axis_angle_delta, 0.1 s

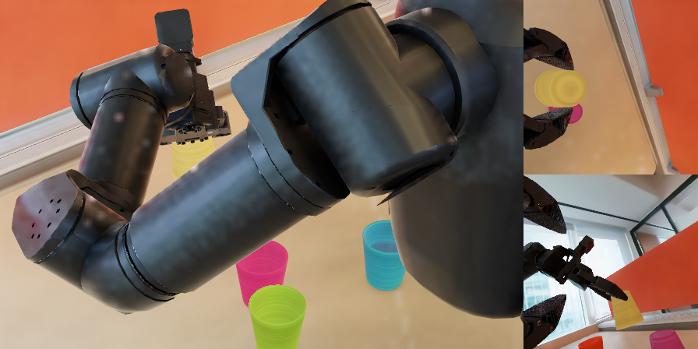R 374 -76 243, 71 64 30, 0 42 -91, 92. L 544 2 167, 57 -44 -69, -54 -84 9, 59. Camera -371 652 878, 62 -54 -57, -65 -76 0

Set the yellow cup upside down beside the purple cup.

right position: 0.0 0.0 0.0; rotation: -0.80 0.57 -0.19 0.1; gripper: 9.2
left position: 0.2 -0.2 -0.5; rotation: 0.92 -0.26 -0.29 5.0; gripper: 1.8
